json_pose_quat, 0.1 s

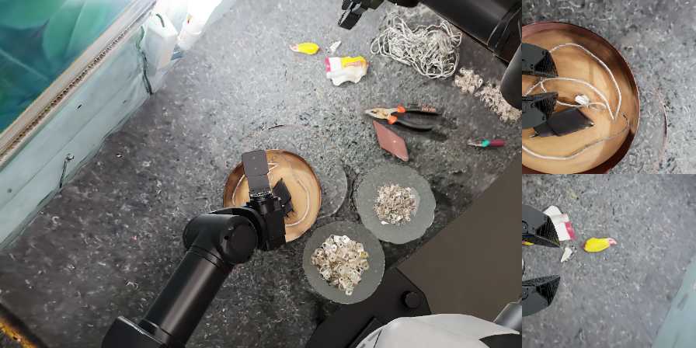R 535 -528 124, 19 11 -97, 50 -87 0, 36. L 383 -96 34, 19 -15 -97, -60 -80 1, 18. Camera 303 -12 1103, 12 -13 -98, -73 -69 0
{"right": {"position": [0.535, -0.528, 0.124], "rotation": [0.030, -0.960, -0.255, -0.109], "gripper": 0.036}, "left": {"position": [0.383, -0.096, 0.034], "rotation": [0.042, 0.941, -0.315, 0.117], "gripper": 0.018}}

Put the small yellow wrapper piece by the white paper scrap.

{"right": {"gripper": 0.037}, "left": {"position": [0.394, -0.079, 0.081], "rotation": [0.040, 0.942, -0.310, 0.125], "gripper": 0.020}}
